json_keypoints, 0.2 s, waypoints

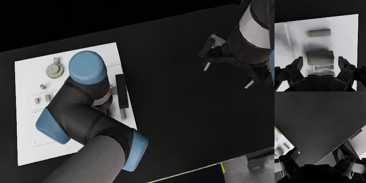R 334 -251 306, 1 1 -100, -67 -74 -2, 85. L 417 38 46, 0 0 -100, -99 12 0, 76. Camera 149 4 760, 40 -11 -91, -26 -96 0
{"right": {"points": [332.1, -252.2, 426.2, 369.0, -212.2, 307.1, 298.5, -290.0, 305.4]}, "left": {"points": [416.9, 38.3, 165.7, 369.4, 44.2, 45.6, 464.5, 32.4, 45.7]}}

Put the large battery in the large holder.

{"left": {"points": [417.6, 38.4, 162.9, 389.7, 41.7, 42.9, 445.3, 34.9, 42.8]}}
